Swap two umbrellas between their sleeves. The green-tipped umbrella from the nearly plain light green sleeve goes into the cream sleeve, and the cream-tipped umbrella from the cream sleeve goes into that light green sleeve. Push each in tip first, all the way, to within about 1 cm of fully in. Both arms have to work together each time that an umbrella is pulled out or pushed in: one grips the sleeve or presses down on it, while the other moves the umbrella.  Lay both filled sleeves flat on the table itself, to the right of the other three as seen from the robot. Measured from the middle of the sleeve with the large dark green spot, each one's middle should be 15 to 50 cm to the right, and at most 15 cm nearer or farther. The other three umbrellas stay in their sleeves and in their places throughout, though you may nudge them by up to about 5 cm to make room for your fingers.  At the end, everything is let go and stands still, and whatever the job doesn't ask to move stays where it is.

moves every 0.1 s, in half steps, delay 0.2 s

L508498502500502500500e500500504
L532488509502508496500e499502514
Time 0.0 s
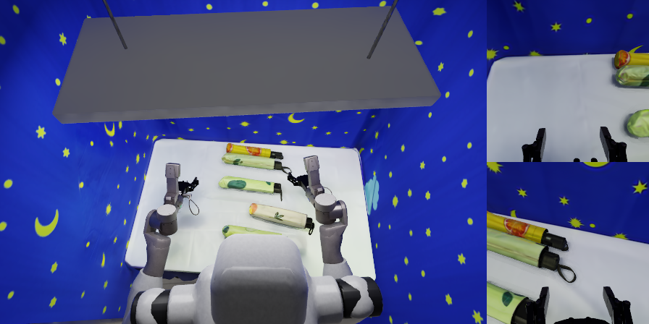C561 R555753374482559579598502521070e579746251 L441752368508556582600498492071e418742241

L565476517506516494500e499502528
L599462522508524492500e498502542
L629450522508534490500e497500558
L651438517510540490500e495496570
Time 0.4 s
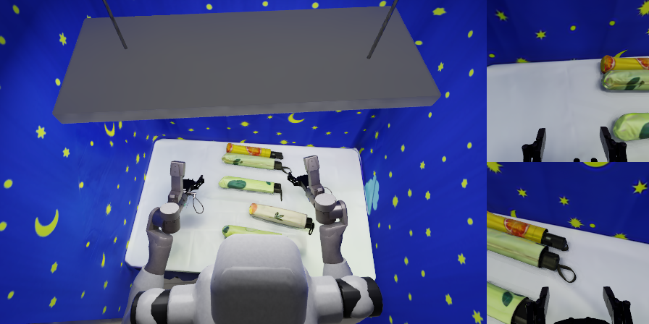C561 R555753374482559579598502521070e579746251 L450749370516554583599495484071e418742245

L670432505512546493500e495492578
L685426490514552493500e494486586
L689426470514556497500e494478594
L686434448512560501500e494468598
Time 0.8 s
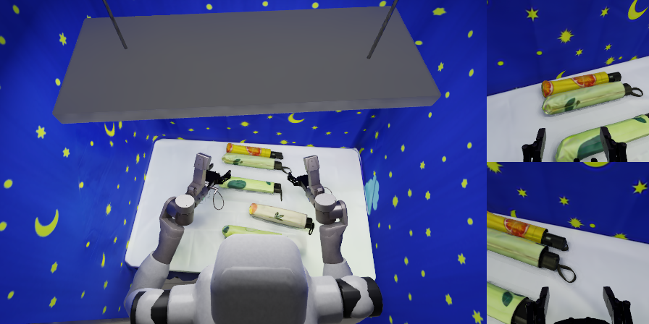C561 R555753374482559579598502521070e579746251 L482737372543546578589491456071e417740258

L677448426512562507500e494458600
L660466409511562513500e494448600
L639486394507560516500e494440598
L611508389507558522500e494430592
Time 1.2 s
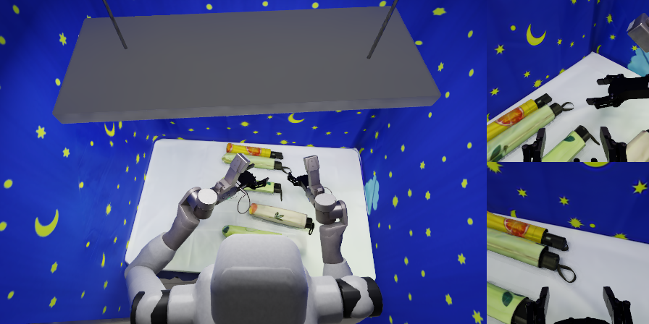C561 R555753374482559579598502521070e579746251 L519726360572542556562496422071e416734277

L583530388507556528500e494422588
L553550394503550532500e494414580
L522566407502544536500e495410570
L493576424502538538500e495408560
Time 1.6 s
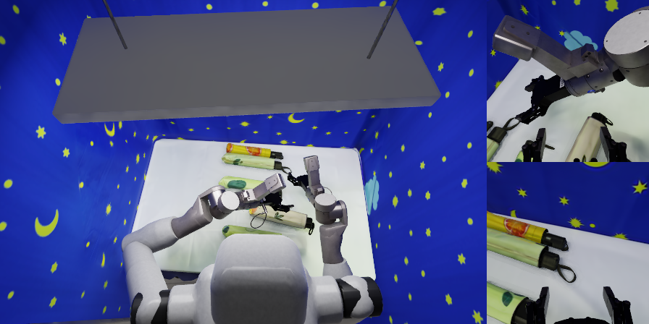C561 R555753374482559579598502521070e579746251 L541729336581553524525505403071e415720295

L471580439498532540500e494408550
L450578456498526540500e496410540
L437572471498520538500e495412532
L431564483499516534500e495420524
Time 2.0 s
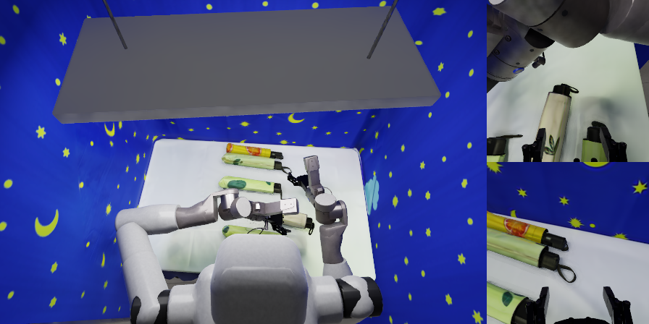C561 R555753374482559579598502521070e579746251 L540742321571570505500507400071e414705306

L428554495499510532500e497428516
L432544501499506528500e497438512
L442532505499504522500e500450508
L456522506499502516500e500464504
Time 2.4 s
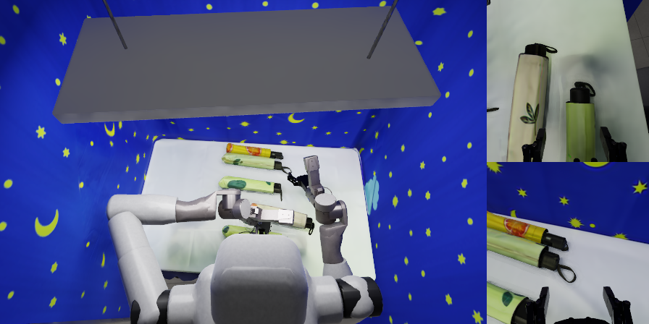C561 R555753374482559579598502521070e579746251 L526756315550587495486502401071e413688311

L474512505500500510500e500478502
L490504504e500490502
hold
hold
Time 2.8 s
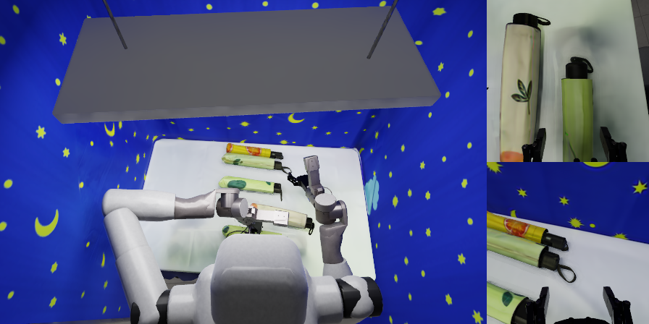C561 R555753374482559579598502521070e579746251 L518760316541591494484500401071e413681312

hold
hold
R494496508506494506486 L502528490500502500500
R485494513513490513486 L505556480500504500500
R485498517517486517490 L503574478
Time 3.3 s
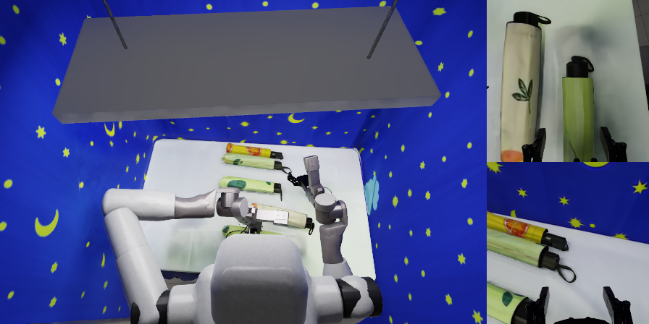C561 R555753374480558579597503522068e579746250 L518761316541591494484501401071e413682312

R481500519517484523500 L503574486
R489500516513488517500 L500560494e514518505
R495504512507492512500 L500544494e512510505
R498502506504496506500 L500520500
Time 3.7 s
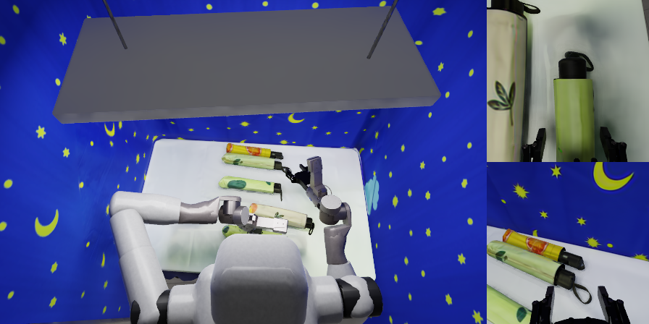C561 R550751379465544583594512533057e581745248 L519774314541591493483500402071e415687312

R504504502 L500506500
hold
hold
hold
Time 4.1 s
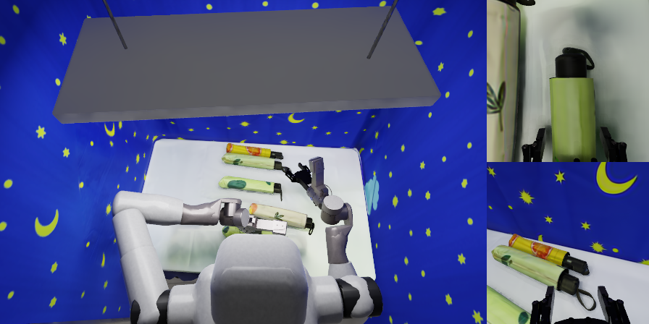C561 R549751380461540583592515536057e582745248 L519778313540591493483500402071e417688313

L502500500500500500471
L502500500500500500471
L500498500500500500481
L500498500500500500488
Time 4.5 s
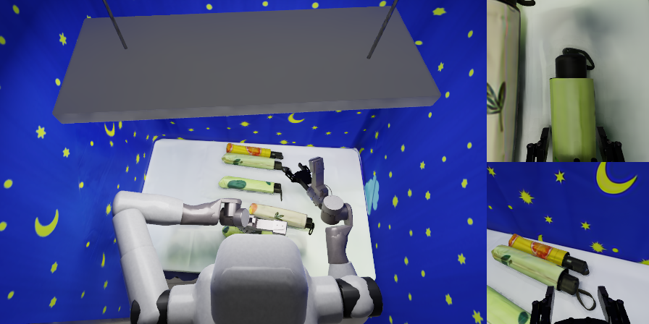C561 R549751380461540583592515536057e582745248 L519778313540591493483500402058e417688313

L500468500500500500488
L500436500500500500488
L504410510504502498490
L501402518506504498490
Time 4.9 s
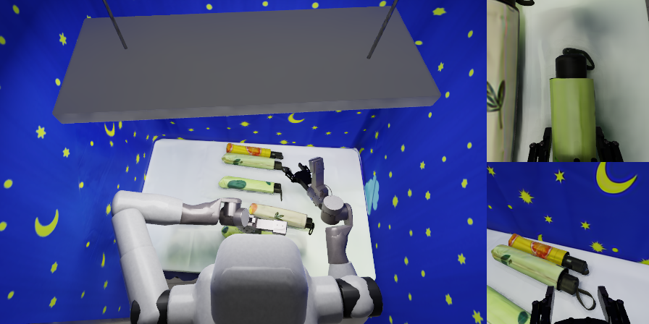C561 R549751380461540583592515536057e582745248 L518775313540592492483499401055e416686312

L485428557514514495490
L474456595522522493490e479422487
L457478622526524495490e479434485
L454482628526526493490
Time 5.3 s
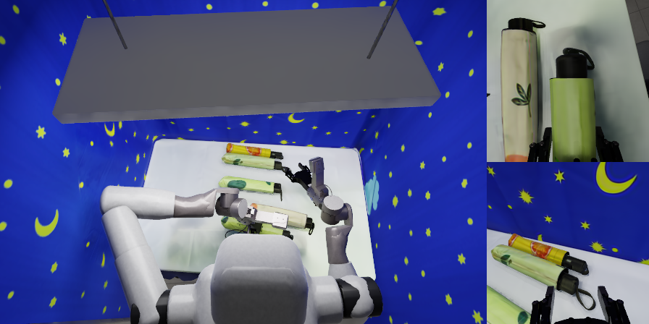C561 R549751380461540583592515536057e582745248 L519760316542591493477504403055e413677312

R486498493510498492500 L454486630526524491490
R473496485521496485500 L454486630527524489490
R447502472529488481500 L454486628525526489490
R439502467535484478500 L454486630523524487490
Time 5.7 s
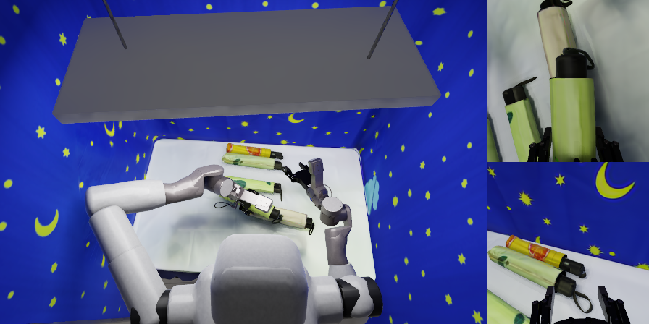C561 R549750379463537585593509536057e583745246 L510756343548588502457525413055e409668309

R436508463535482476500 L454486630523524485490
R438508463535482476500 L456488626523526485490
R443508465533482471500 L459488624521524483490
R447510468531482469500 L461486622519522483490
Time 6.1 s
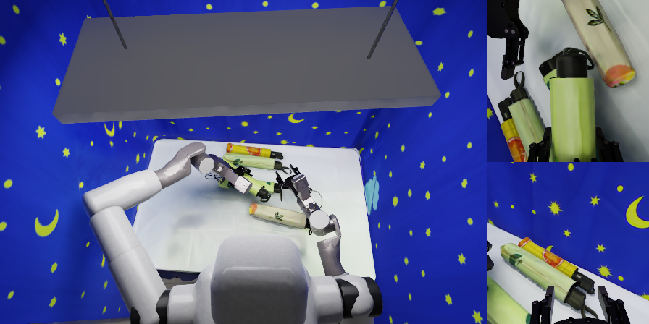C561 R538749374459519589588482544057e586742238 L501754368558582505444544430055e410671310

R453508472528484463500 L470492595513516487490
R459508472522488459500 L479494569510510490490
R467502475520494459500 L492494536504504494490
R471500477518496457500 L499494516
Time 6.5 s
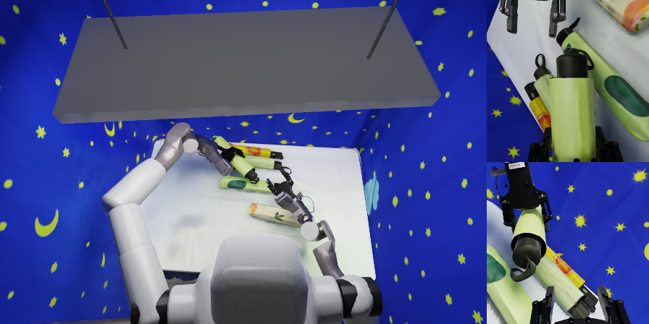C561 R529750369453510588574450545057e591740237 L494752387567575504439557445055e418678314

R477502479516502457500 L504494504
R481500481518506457500 L504494502
R481502479516508457500 L504494502
R485502481516510457500 L504492502
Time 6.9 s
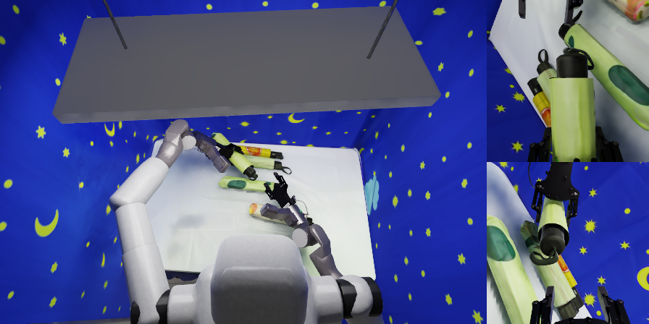C561 R526750365458513590552423536057e594739237 L493752390567574504439558446055e422680316

R485498481520512461500 L502494502
R485498483522514461500 L502496502
R483502483522514463500
R483502485524514465500
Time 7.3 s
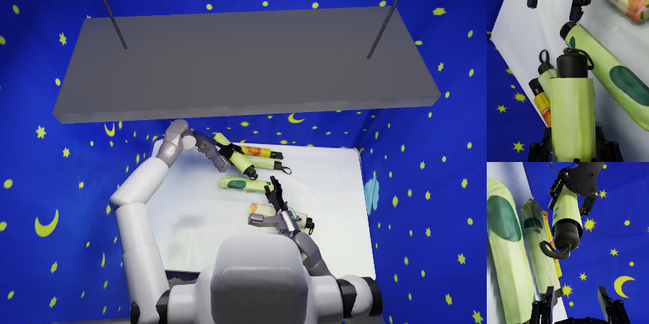C561 R525750362471512595527406520057e594739237 L494752390568573504440559446055e422680316

R474502501521514471500
R463502518517510477500
R459498532510504490500
R460498540
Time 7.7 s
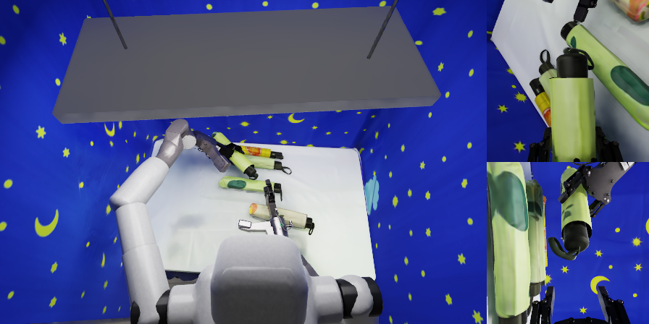C561 R521751361483502599503400503057e589741239 L494752391568573504440559446055e422680316

R475494527
R488492509
R494498500
R496498500
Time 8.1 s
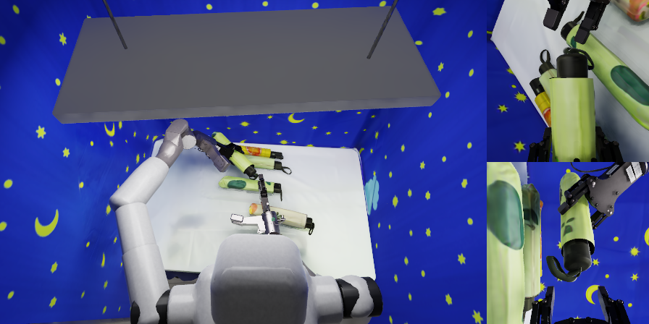C561 R516751366484499599501400500057e583745244 L494751391568573504440559446055e422680316

hold
hold
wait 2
R485496517
R470494535502500502500
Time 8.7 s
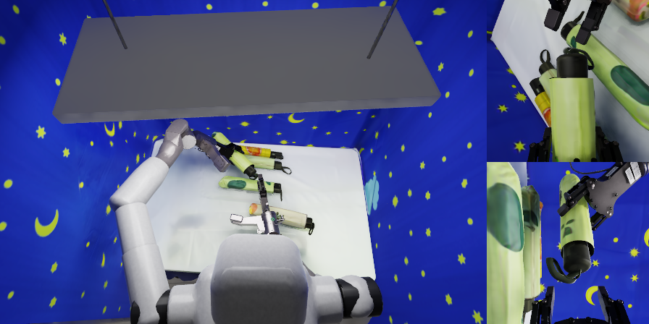C561 R515751366484499599501400500057e582745245 L494751391568573504440559446055e422680316

R464490542
R464492540
R473494531
R479496523
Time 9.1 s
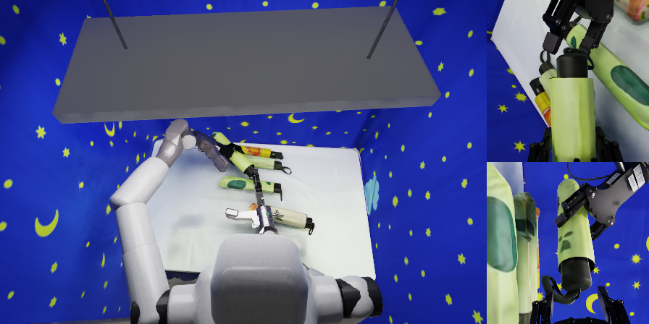C561 R510750372484499599502400499057e577746250 L494751391568573504440559446055e422680316

R489500512
R496500504
hold
hold
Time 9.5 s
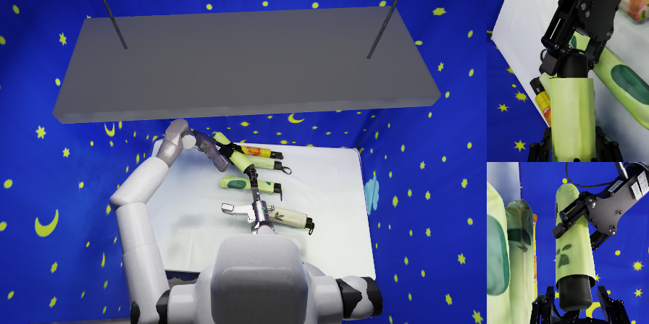C561 R507749376484499599502400499056e574747254 L494751391568573504440559446055e422680316

R498500500500500500468
R500500500500500500468
R500494500502500500479
R498492498502500502487 L500504496
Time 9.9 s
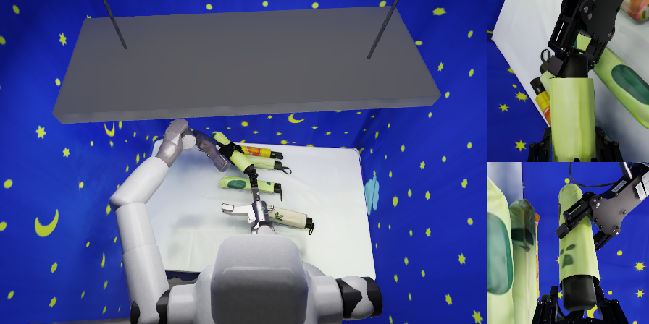C561 R507750376484499599501400500042e574747254 L494751391568573504440559446055e422680316

R519494475502500502487 L500504496
R540496452502500500487 L500504498
R569506427 L496502500
R586508412 L496502502
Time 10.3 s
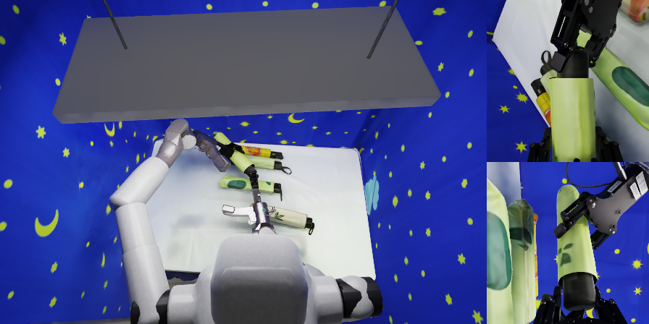C561 R509749373484498599502400499038e576746251 L495751391568573504440559447055e422680316

R590510400 L496502502
R591510398 L496502502
R587512396498504498490
R585510394498506498490
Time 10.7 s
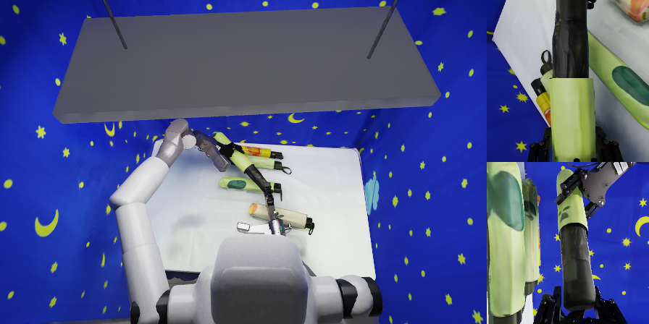C561 R524750356484497599503400498038e591739236 L494751391568573504440559446055e422680316

R579510391496508498490
R577510391496508498490
R580512415496516498490
R587512440494524496490
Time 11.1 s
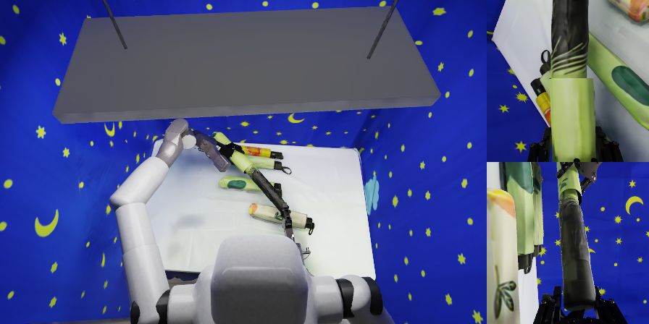C561 R540750335488497599503400497038e604725221 L494751391568573504440559446055e421680316

R599508478492538494490 L509504470496492506490
R610506507492548494490 L519506441491486512490
R619504521492550496490 L534500403487482513490
R623504521494548498490 L541500386483476515490
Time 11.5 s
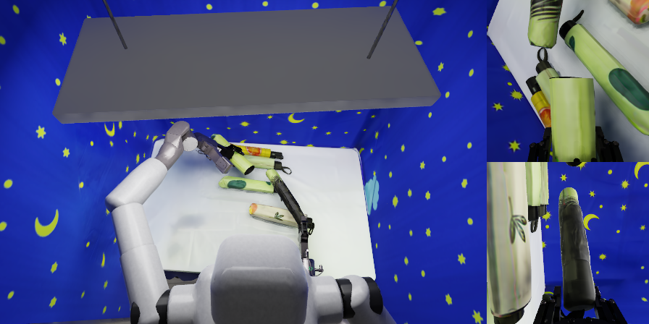C561 R558752325509501600500400501038e605716212 L494753388565576506441555442055e418678314

R628504514496544498490e453510474 L546502372479478513490
R630508504496538498490e453504470 L546504372479478513490
R635516490496532498490 L543504376479476513490
R635522484498526496490 L544504374477476513490
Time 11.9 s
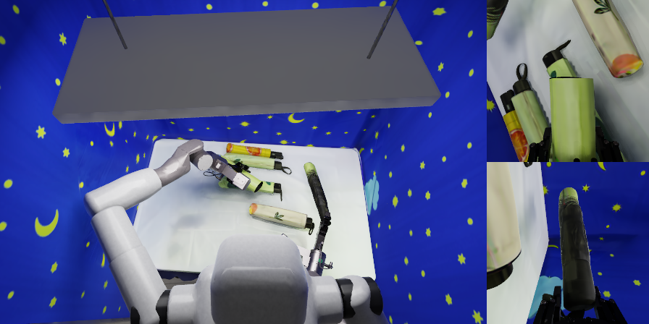C561 R582754328540506592501400506038e597719208 L501755366555583507448540425055e409670309

R625528481496522498490 L543504378477476511490
R617532481492522504490 L545504378478476509490
R573540487489520518490e480504493 L547504376478476507490
R532548493487518529490e474514497 L548508374476476507490
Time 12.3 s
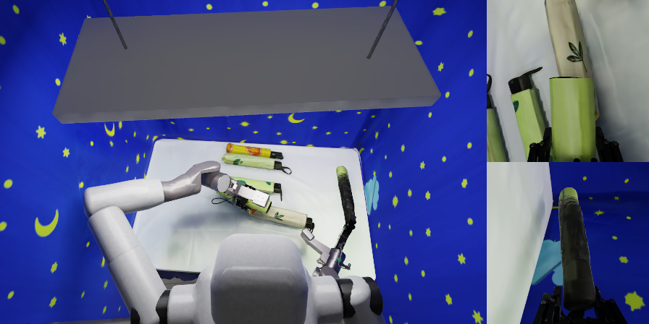C561 R606759326555509583504400509038e593718204 L509757342545589502463521410055e409669309

R508536498498514540490 L543516386478480505490
R508518502510512542490 L538522400480482503490
R508518498512510547490 L525546437486490501490
R506518496512508547490 L515566471
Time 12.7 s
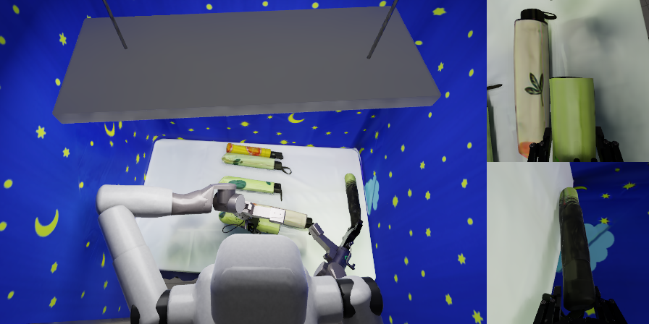C561 R612768325559527576529405511038e588719203 L516760319540591496480504402055e413675312

R506516494510508544490 L502570492
R506516494510506544490 L500564496
R506516494510504546490 L502548498
R508516494510506546490 L502534498
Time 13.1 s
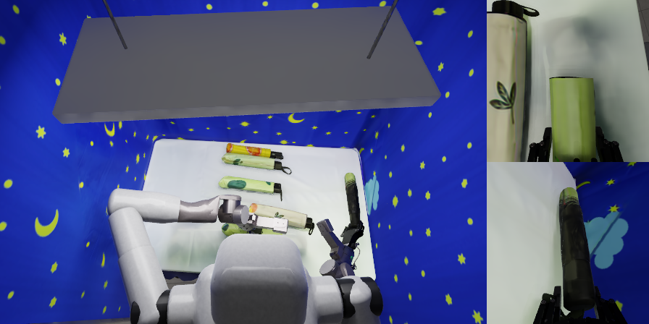C561 R612771325551539576560420500038e583718200 L519772314540591493482500402055e416684313

R506516494510504544490 L502516500
R504516494510504546490 L502506502
R508514492510504546490e506486492
R508514494510502544490e512488495
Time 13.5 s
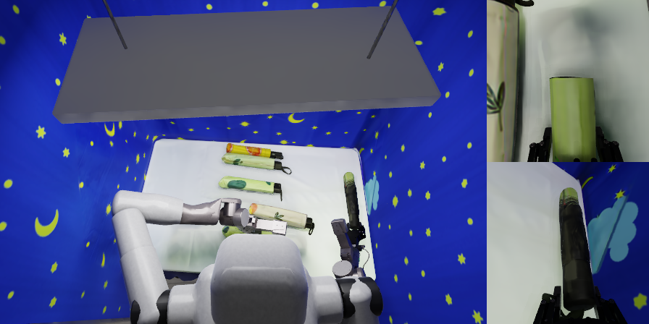C561 R611774326538548579584447493038e579717198 L519777313540591493482500402055e417687313

R508512494506500536490
R508512494507500532490
R506510496505500524490
R508508494501500516490
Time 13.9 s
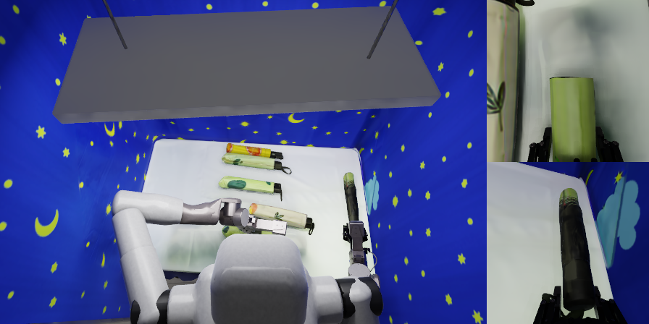C561 R611776325523552583596476488038e580715197 L519778313540591493482500402055e417687313

R506506496500500508490e514494501
R506504496e512494501
R504504496
R502504496
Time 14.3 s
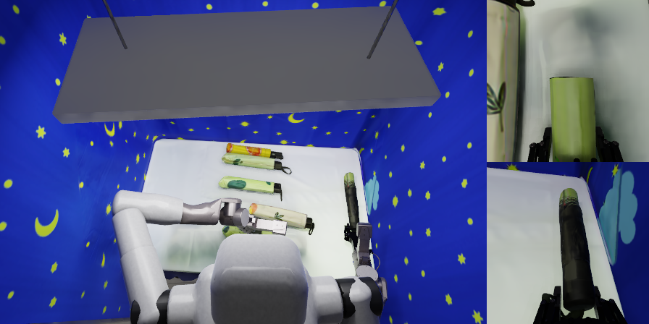C561 R612777325517552584598487488038e581715197 L519778313540591493482500402055e417687313

R502504496
R502504496
R502504498
R500504498
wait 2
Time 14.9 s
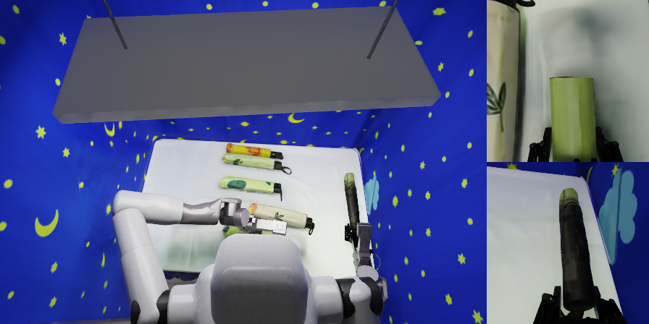C561 R612777325517552584598486488038e581715197 L519778314540591493482500402055e417687313

R500502498500500500518 L500498498500500500517
R500500498500500500518 L500498498500500500517
R498498500500500500514 L500498498500500500512
hold
R498478494510500498500 L500472500
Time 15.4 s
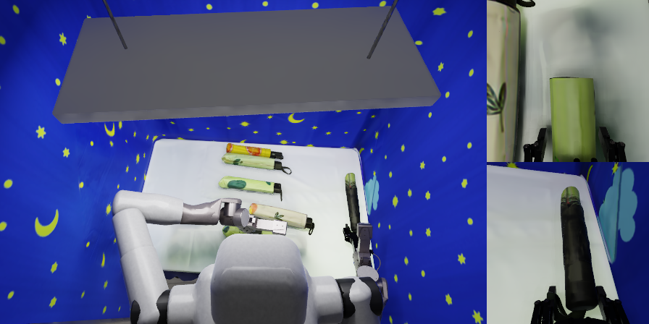C561 R612778325517553583598486488052e581715197 L519778314541591493482500402068e417687313

R497458486518498497500 L500446500
R484446495521494489500e497468480 L504422506
R470440511523492479500e505476486 L506412508
R446454538517488473500 L533434527
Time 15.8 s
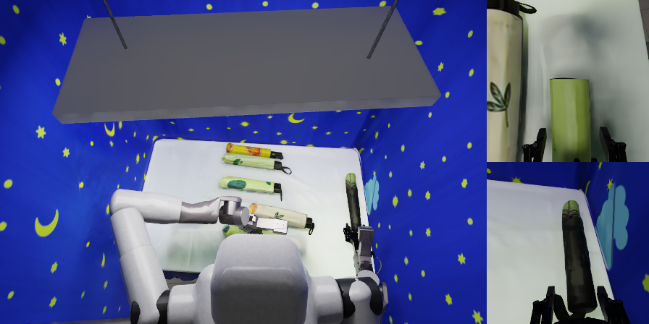C561 R611771324517544588598485488055e579712195 L519771313540591492482499402070e417684313

R440470553509488470500 L556462547502504498500e555460526
R450476554507492478500 L577482559e585464534
R462482540507494486500 L585490574504504502500
R479490521504496494500e516510511 L587496570502506502500
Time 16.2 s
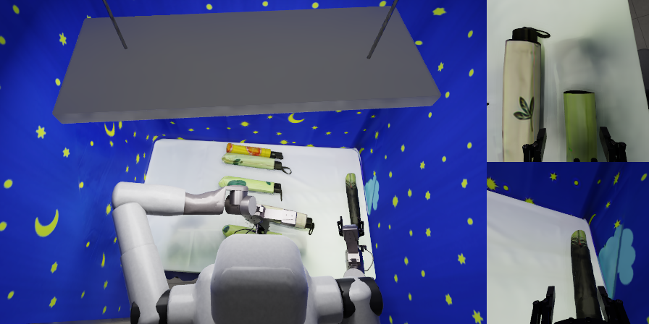C561 R603763331519532593594466493055e581712195 L527760318541591491481499402070e423678316

R492496510e514500505 L583496568
L560496553
L542496538502502500500
L519500519
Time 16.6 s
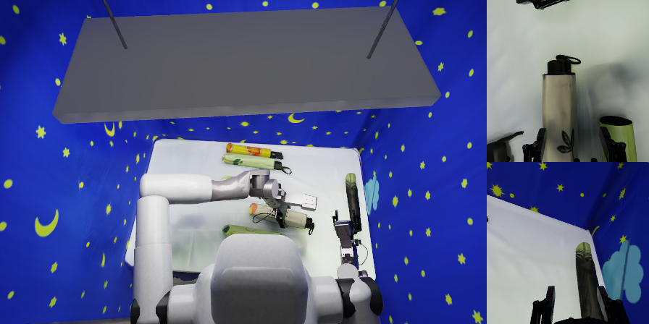C561 R599761335518528594592462494055e582715197 L543759330540591490478499403070e440674320

L506500508e504508500
hold
hold
hold
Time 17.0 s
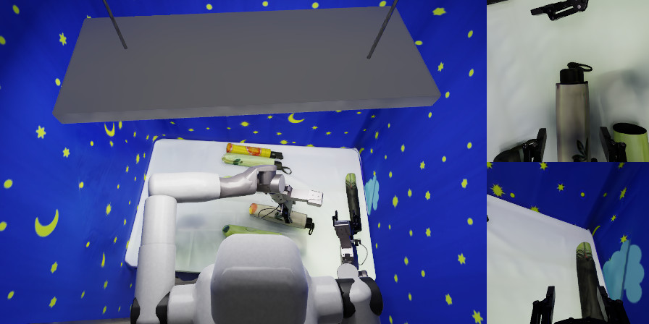C561 R599762335518529594593463494055e582715197 L547759334540591491476501403070e445675321

hold
L494530502
L490560502
L490580498
L494580498
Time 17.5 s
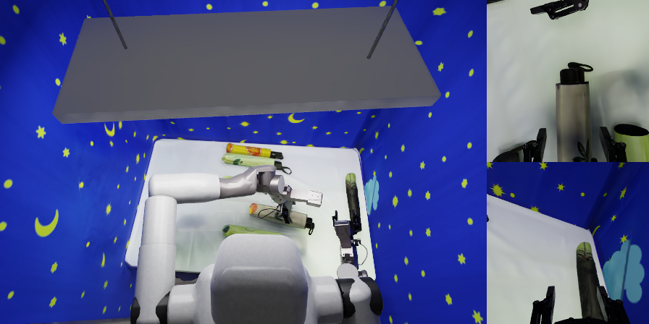C561 R599762335518529594593463494055e582715197 L547762334540591491476501403070e445677321

L498562496
L500544496
L502522498e500526496
L500508498e496518498
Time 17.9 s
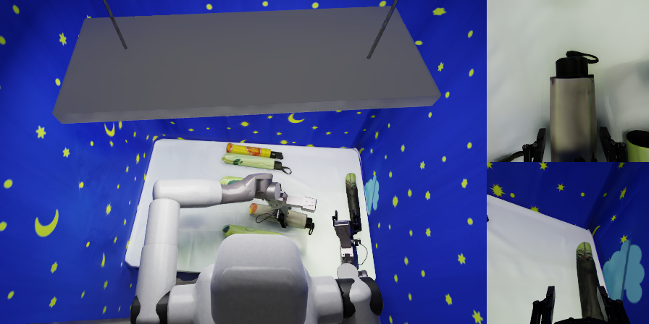C561 R599762335518529594593463494055e582715197 L545776334540591491477500403070e446684320

hold
hold
hold
hold
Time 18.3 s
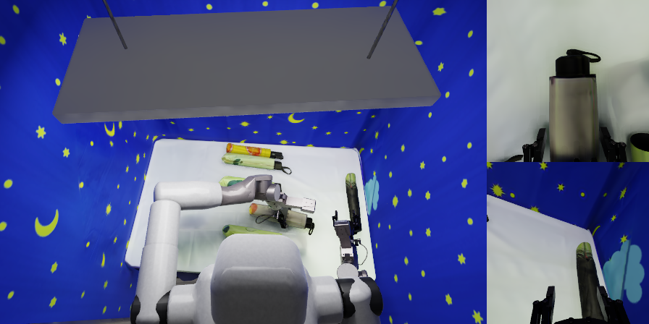C561 R599762335518529594593463494055e582715197 L546778334540591491477500403070e446687320

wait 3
L500500500500502500472
L500500500500502500472
L502498502500500500482
L502498502500500500487
L500470502500500500487
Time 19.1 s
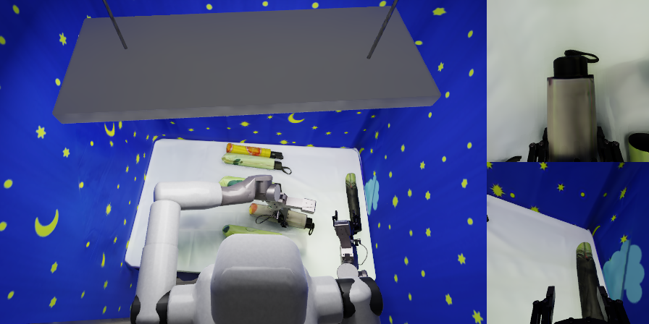C561 R599762335518529594593463494055e582715197 L546778333540591490476500403056e446687320

L500440502500500500487e484482501
R475492511500492490500 L502412506502502498490e478468503
R451486522503482480500 L502400508
R422476537505472472500 L472424537512510495490
